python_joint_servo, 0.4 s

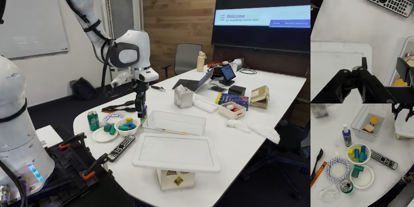R joints 11 6 -18 -147 2 152 42, 442 -59 256, -2 0 -100, 79 61 -1, 51. Camera 0 -570 635, 65 62 -44, 69 -73 -1
arm.servo_j([0.194, 0.109, -0.322, -2.568, 0.034, 2.648, 0.736])
arm.gripper.move(0.051)

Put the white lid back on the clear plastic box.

arm.servo_j([0.127, 0.011, -0.396, -2.669, -0.037, 2.680, 0.638])
arm.gripper.move(0.050)
